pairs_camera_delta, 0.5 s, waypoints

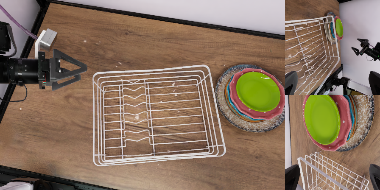R 406 80 556, -12 -28 95, 15 94 29, 87. L -159 -55 510, 90 -2 44, 43 -16 -89, 87. Camera 758, 0 -31 -95

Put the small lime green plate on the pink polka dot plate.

R: position x=-2 y=+0 z=-8 rotation rx=+1.4 ry=-0.4 rz=+0.1 grip=+1 | L: position x=+0 y=+0 z=+0 rotation rx=-0.1 ry=+0.0 rz=+0.0 grip=+1
